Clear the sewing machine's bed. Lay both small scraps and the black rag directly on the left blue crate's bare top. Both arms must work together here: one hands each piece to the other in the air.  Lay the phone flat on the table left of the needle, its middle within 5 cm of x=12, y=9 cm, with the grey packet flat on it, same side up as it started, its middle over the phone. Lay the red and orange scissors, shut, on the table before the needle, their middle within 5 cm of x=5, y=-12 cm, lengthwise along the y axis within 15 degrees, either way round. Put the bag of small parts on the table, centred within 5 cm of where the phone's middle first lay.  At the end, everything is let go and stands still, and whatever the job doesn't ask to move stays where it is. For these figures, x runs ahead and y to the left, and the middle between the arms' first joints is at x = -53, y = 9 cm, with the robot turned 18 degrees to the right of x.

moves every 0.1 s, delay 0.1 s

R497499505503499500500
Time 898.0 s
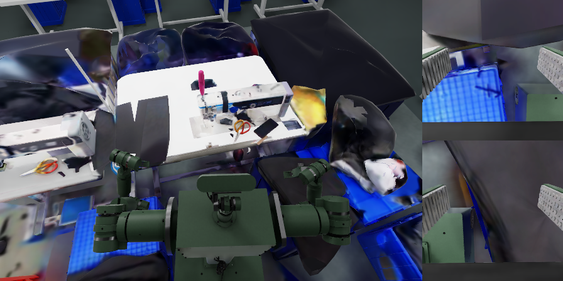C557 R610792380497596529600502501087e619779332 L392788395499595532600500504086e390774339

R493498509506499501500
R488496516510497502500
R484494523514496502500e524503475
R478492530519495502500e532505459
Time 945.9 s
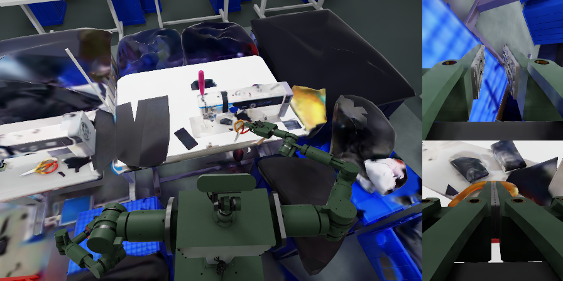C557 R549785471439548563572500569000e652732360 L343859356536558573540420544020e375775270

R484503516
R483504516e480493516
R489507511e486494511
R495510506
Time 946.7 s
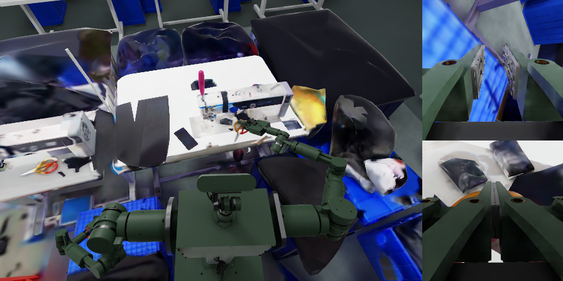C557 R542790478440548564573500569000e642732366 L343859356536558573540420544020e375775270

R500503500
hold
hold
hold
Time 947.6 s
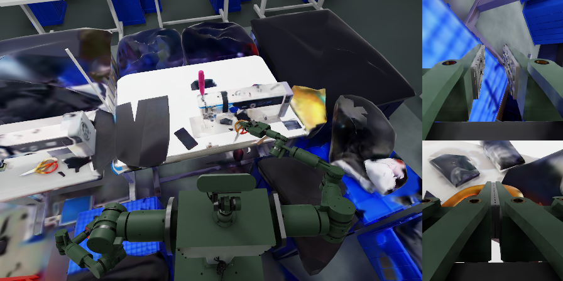C557 R545791478447547570579500561000e641745360 L343859356536558573540420544020e375775270

R510502491499511500500
R508500491500511501500
R508501491500511501500
R508501490500510500500
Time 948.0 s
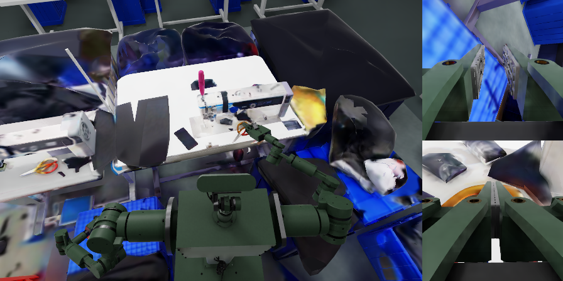C557 R550791475459548578589500546000e638756353 L343859356536558573540420544020e375775270

R508501490500510500500
R507501489500510500500
R507501488500510500500
R506501488499510501500
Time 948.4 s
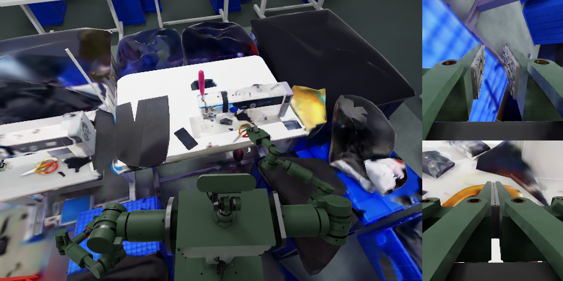C557 R554791470473547584595499531000e634763349 L343859356536558573540420544020e375775270

R505502487499511501500
R503501490500508500500
R501501492500506500500
R501496496500503500500
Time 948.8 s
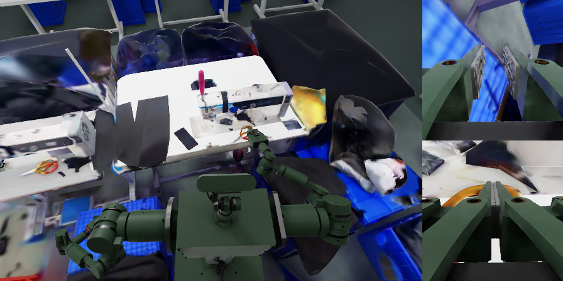C557 R557791466485548587598500517000e629766346 L343859356536558573540420544020e375775270

R499490498
R501484496501494501514
R503482492503487502513
R508488488504482501534e547492477
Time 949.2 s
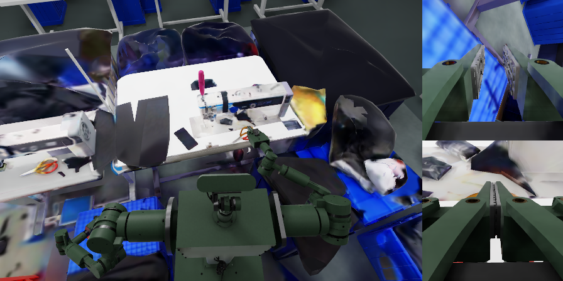C557 R556786464479546586597501523005e634765345 L343859356536558573540420544020e375775270

R508494485505477501525e553484474
R509497485504476501532
R509498485503476501520
R508497487502477500525
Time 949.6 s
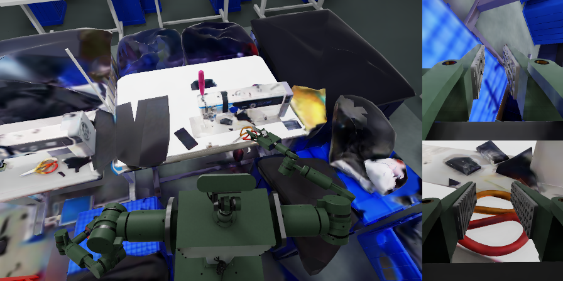C557 R557783457447540575582501557042e655754339 L343859356536558573540420544020e375775270

R507498488501477499516
R507501487500477499521
R512496497501486499514e506461514
R504506482497477497509e497484512
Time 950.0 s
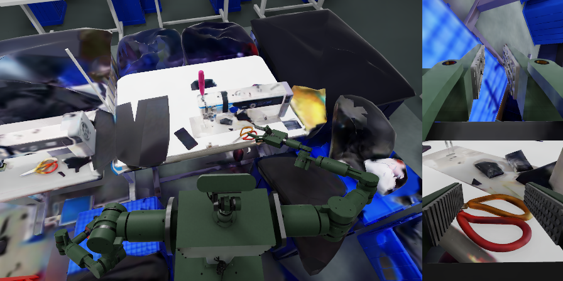C557 R558780454428536559563500577067e667729346 L343859356536558573540420544020e375775270

R503509479497473496512e489496516
R505511482498475496510
R502503492500484498512
R500500497500491499507
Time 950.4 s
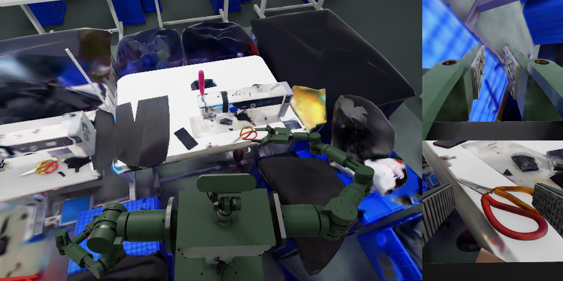C557 R559782446413540530533500594079e663726353 L343859356536558573540420544020e375775270

R499499499500496500500
R500500501e498506500
Re499505499
hold
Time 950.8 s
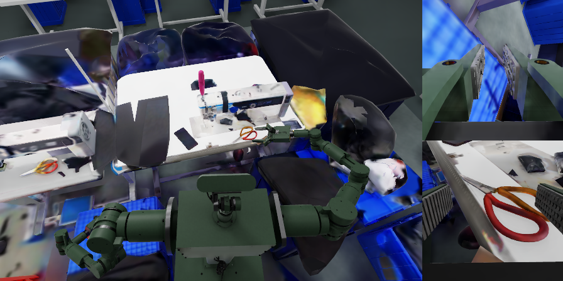C557 R559782446412540525527499596082e660727355 L343859356536558573540420544020e375775270

hold
hold
hold
hold
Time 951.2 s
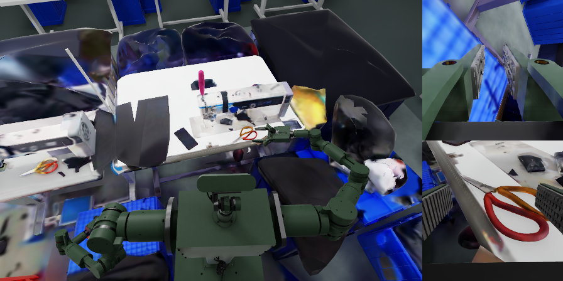C557 R559782446412540525528500596082e660728355 L343859356536558573540420544020e375775270

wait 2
R498502500499498500491
R496504500499496500491
R492509501500492499462
R489513501500489498469e463516523
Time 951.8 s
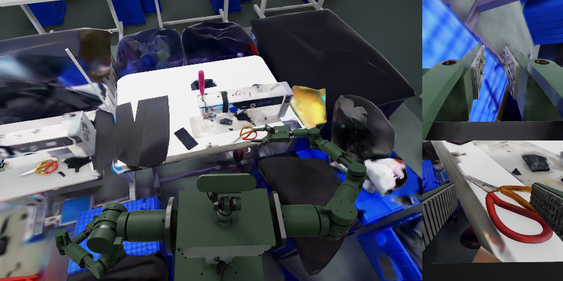C557 R558784446411540520522500597068e656729358 L343859356536558573540420544020e375775270

R490512502500491499464e462519520
R491513502500493500483
R495512501500495500489
R497510501
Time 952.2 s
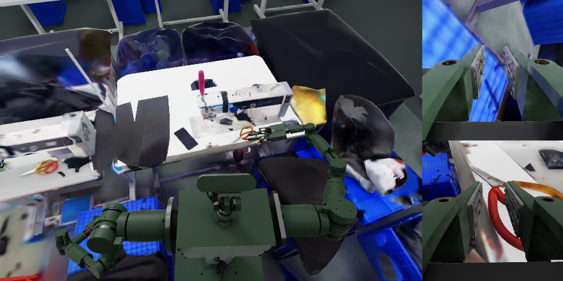C557 R554789446409541509509500600023e642734365 L343859356536558573540420544020e375775270

R498509500
R500508500
R500505500500500500491
R500503500500500499491
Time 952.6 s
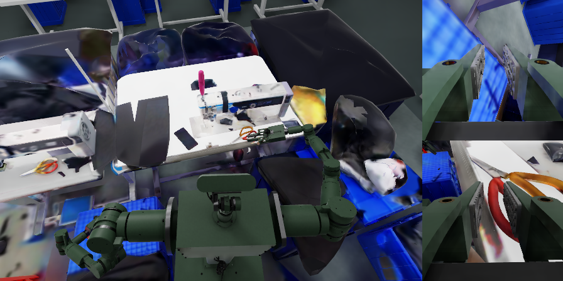C557 R554792446409541508509500600020e637737367 L343859356536558573540420544020e375775270

R500501500500500500490
R500501500e496508498
R500501500500500500490e497507498
R500500500500500500490
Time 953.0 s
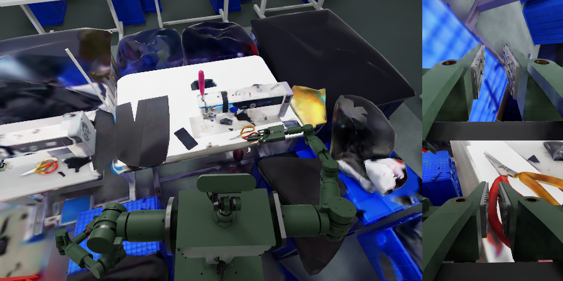C557 R554793446409541508509500600010e636738367 L343859356536558573540420544020e375775270

R500500500500500500491
hold
hold
hold
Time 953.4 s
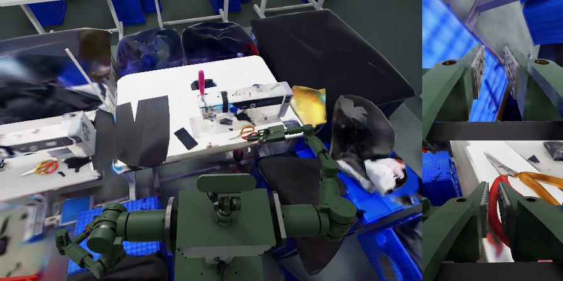C557 R554793446409541508509500600010e636738366 L343859356536558573540420544020e375775270

hold
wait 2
R500494500500500501491
R500488500501500503491
R491483497501502505491
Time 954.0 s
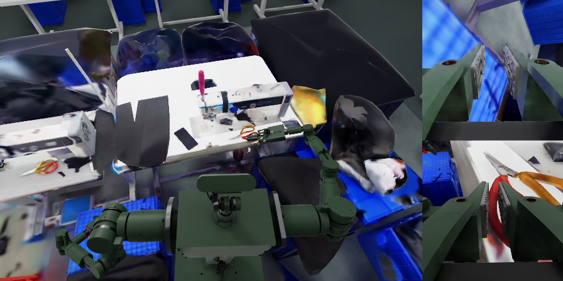C557 R554791446409540508509500600010e637738366 L343859356536558573540420544020e375775270

R481480494500503505491
R469488488500505503491
R459498485501508501491e523513477
R456500481500508501491e514516480
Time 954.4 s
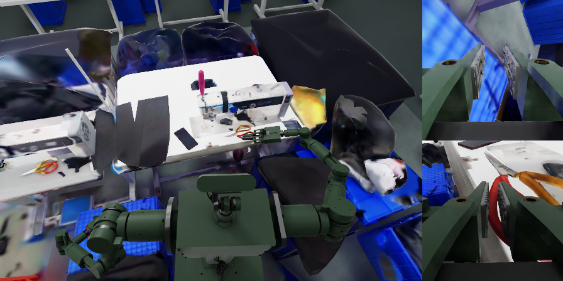C557 R543786443408536515516500599009e646739361 L343859356536558573540420544020e375775270

R455499482500507501491
R455500482500507500491
R454500483500508500491
R457502483499507500491
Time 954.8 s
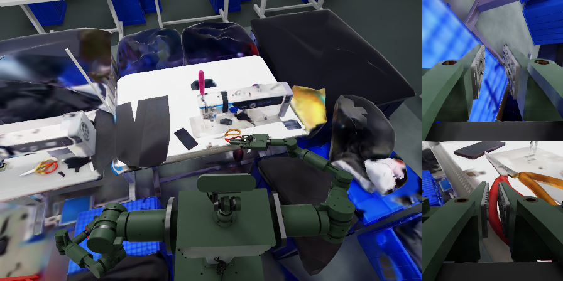C557 R523786436411536528529499596009e649743355 L343859356536558573540420544020e375775270

R460504484499506500491
R476510490497503498491
R490515495495501497491
R498511502497498497491
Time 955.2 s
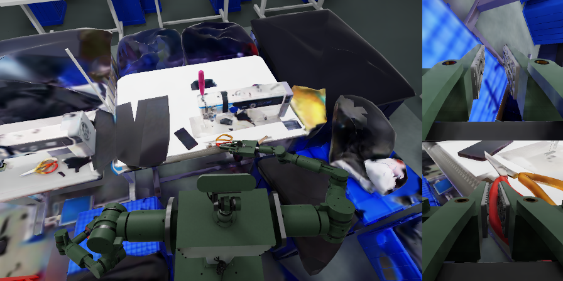C557 R510790430414539532536503593009e646743358 L343859356536558573540420544020e375775270

R500508504498494498491
R502504507499493499491e488507504
R503501508500492500491e485508504
R503501509500491500491
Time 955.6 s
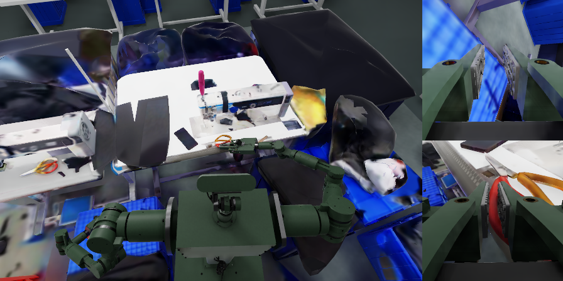C557 R510792432411541521525504597009e640743361 L343859356536558573540420544020e375775270

R503501508500491499491
R502501507500493499491
R502501507500494500491e480503507
R501501504500496500514e487505503
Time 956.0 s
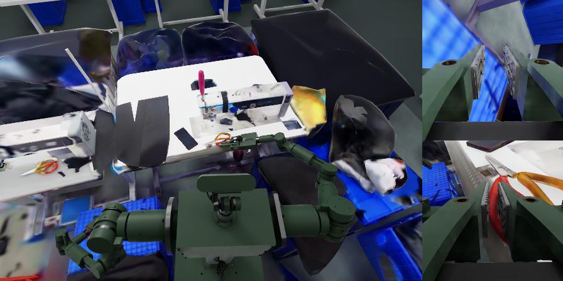C557 R511792435410541511514504599009e635743365 L343859356536558573540420544020e375775270

R499501501500499500512
R501501500500500500510
hold
hold
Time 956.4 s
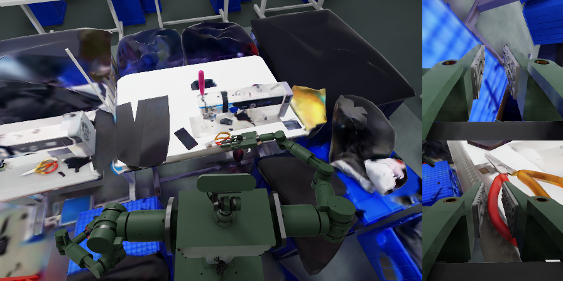C557 R512793436410542510513504599018e632744365 L343859356536558573540420544020e375775270

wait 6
R500495500
R500489500
R503479505500501500500
R506472509501503500500
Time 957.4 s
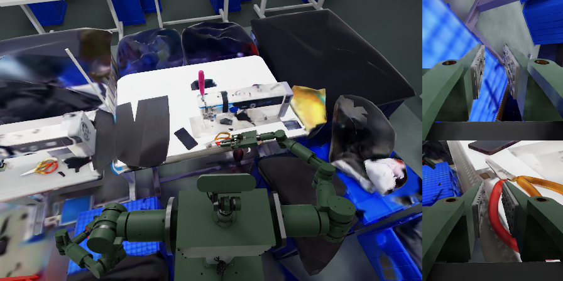C557 R512789436410541510513505599018e633743365 L343859356536558573540420544020e375775270

R518485523502507501510
R529499536502510501510e504509493
R531505539502511501515e500512494
R531505540502511502510
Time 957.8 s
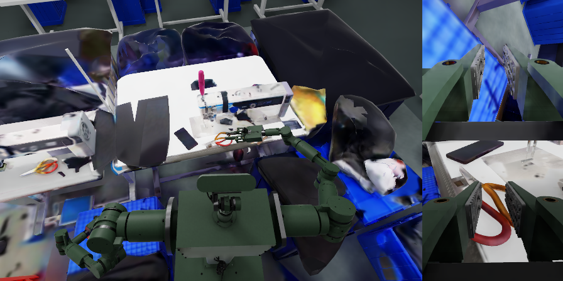C557 R521784448411540522524502597027e636742364 L343859356536558573540420544020e375775270

R528505535502509502511
R523504529501508501507
R515502520501506501507
R509501512501503501505
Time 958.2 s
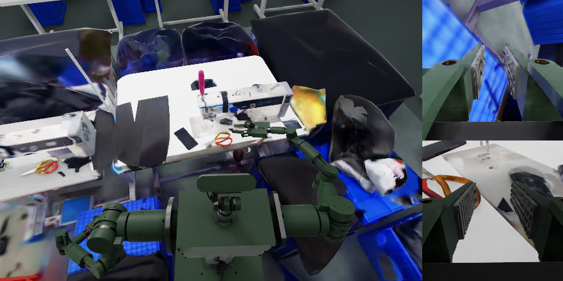C557 R532786462414537534537500593037e636745363 L343859356536558573540420544020e375775270

R504501505
hold
hold
hold
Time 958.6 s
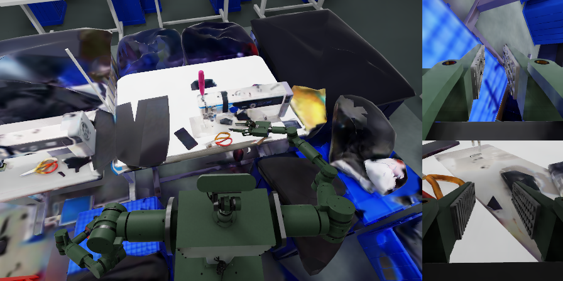C557 R533786465414537536539500592040e635745363 L343859356536558573540420544020e375775270

hold
R496502503500500500489
R492504505500500500489
R489505506500500500472
R488506506500500500482
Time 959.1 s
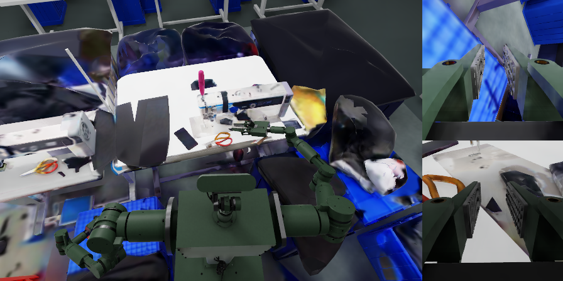C557 R531788466414537536539500592024e632746364 L343859356536558573540420544020e375775270

R490507505500500500480
R493508504500500500494
R496508502
R499508500
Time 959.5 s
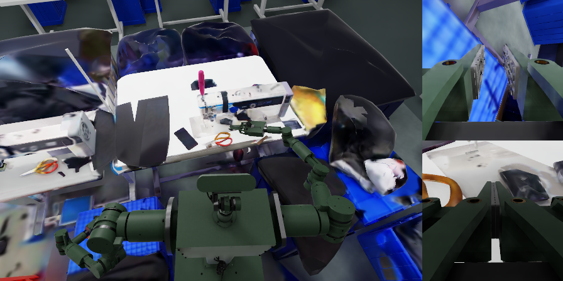C557 R528791468414537536539500592000e626746366 L343859356536558573540420544020e375775270

R500505500
hold
R500501500
R500502500
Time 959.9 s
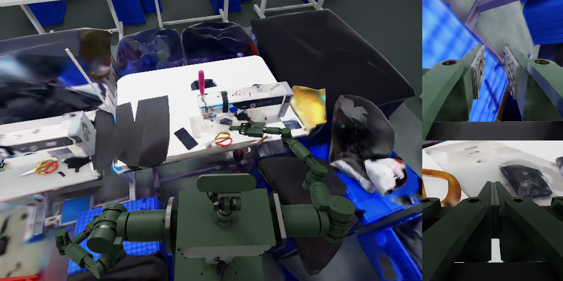C557 R528792468414537536539500592000e625747366 L343859356536558573540420544020e375775270

R500503500
R500503499
R500502499
hold
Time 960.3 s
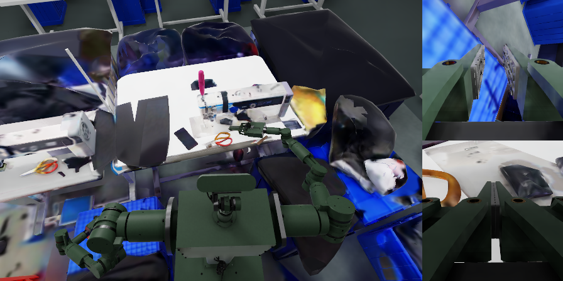C557 R527793468414536536539500592000e625748365 L343859356536558573540420544020e375775270

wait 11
R500502499500503499500
R500502499500507499500
R501501497500511500500
R501501496500514500500
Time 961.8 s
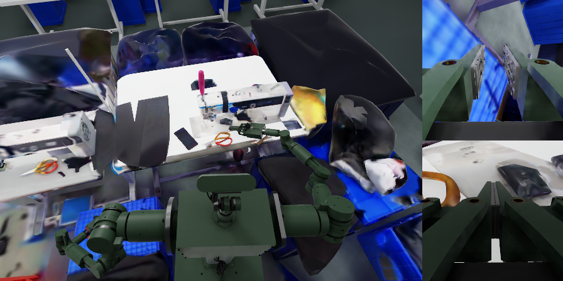C557 R527793468418536544547500588000e630749363 L343859356536558573540420544020e375775270

R500501495499510500500
R499501495499506500500
R500501498500508500500
R500502498500510500500
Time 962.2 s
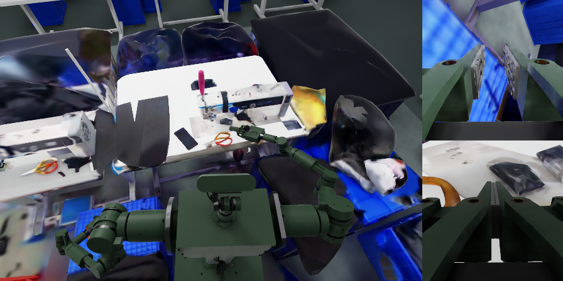C557 R528793468426537556561500580000e637749359 L343859356536558573540420544020e375775270

R500502496500512500500
R500501496500514500500
R499501496500510500500
R500501498500507499500
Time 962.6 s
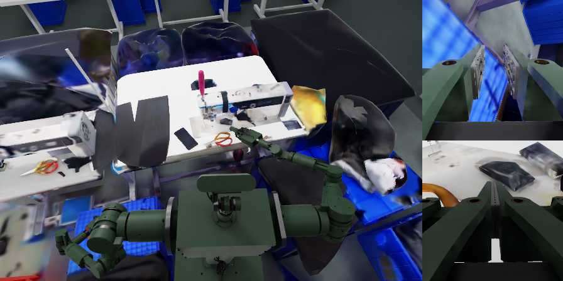C557 R528793467438536570575500566000e641742362 L343859356536558573540420544020e375775270

R500501498500508499500
R500501497500508500500
R500502497499512500500e487512501
R500502497499515500500e479521499
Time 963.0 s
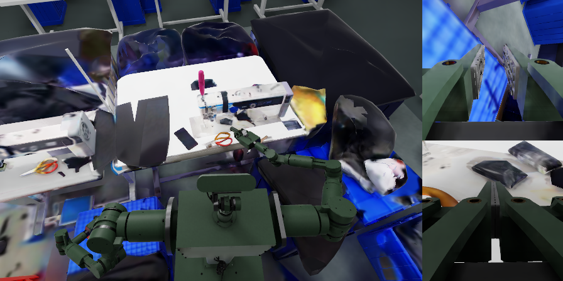C557 R530792467450536578584500554000e637738366 L343859356536558573540420544020e375775270

R498502495499516501500
R497502496500515500500
R497502497500512500500e474522496
R497502497499508500500e479522492
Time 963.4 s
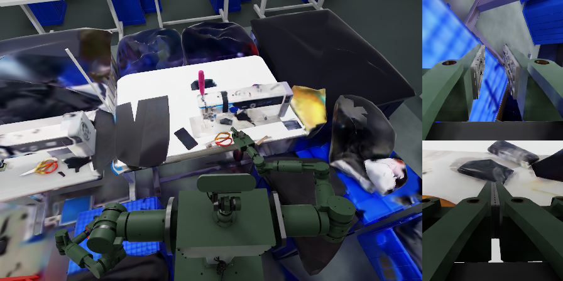C557 R530793466469536588594500533000e628745366 L343859356536558573540420544020e375775270

R499498497499504500500
R499492498
R500491499500491500514
R501493499500484500509e537499487
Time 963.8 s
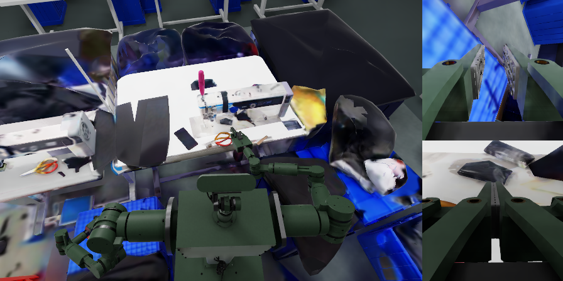C557 R529791465471537588595500531000e625749364 L343859356536558573540420544020e375775270

R508495500500482500516e540499483
R506498497500478500508
R509498499501479499516
R508498499500479500512
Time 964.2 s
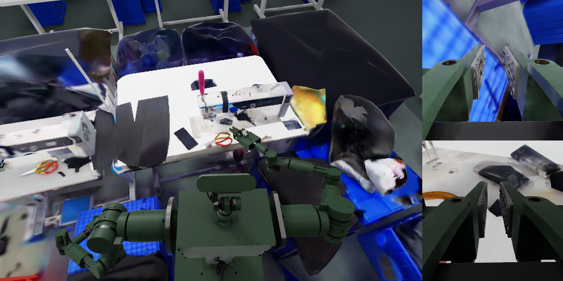C557 R529789463444537575580501560015e641746360 L343859356536558573540420544020e375775270

R507498499500479500516
R507497500501480499510
R505498501500487499510
R503498501500492500506
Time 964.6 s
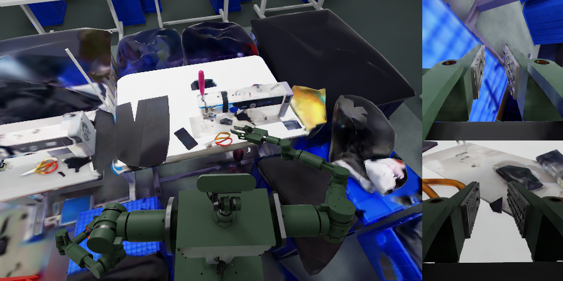C557 R531788462425537554558500581030e647741359 L343859356536558573540420544020e375775270

R501499500500496500500
R501500502
hold
hold
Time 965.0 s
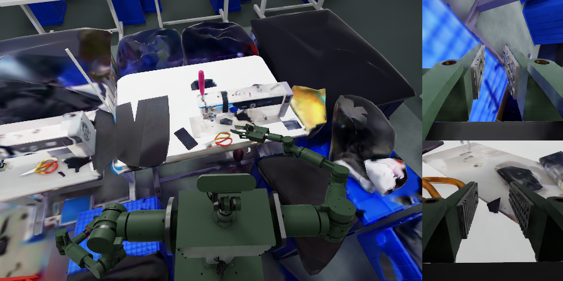C557 R532788462422537550554500584034e646740360 L343859356536558573540420544020e376776269

hold
R497502502500499500495 L508496502
R494504504500498500495 L515492504
R494506504501498500495 L525487506500501499500
R496509503501498500495 L534482509
R498509502 L543478512500501498500
